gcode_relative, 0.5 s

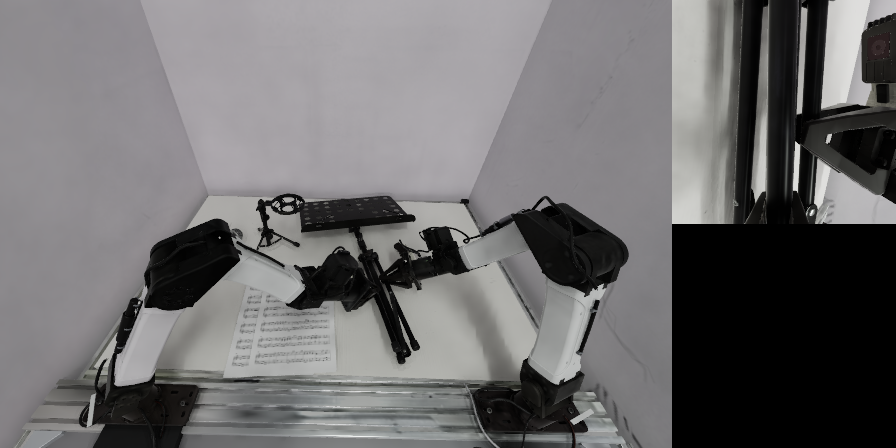R 313 -136 53, 5 87 -50, -1 50 87, 13. L 268 -102 60, 38 -75 -54, 20 -50 84, 13. Camera -169 14 676, 76 -1 -66, 1 -100 2

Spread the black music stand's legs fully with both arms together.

T1 G91 G1 X-2.7 Y-5.9 Z35.6 A-0.1 B1.3 C3.3 S0.0
T2 G91 G1 X-5.5 Y6.9 Z37.0 A-0.6 B1.4 C-5.0 S0.0
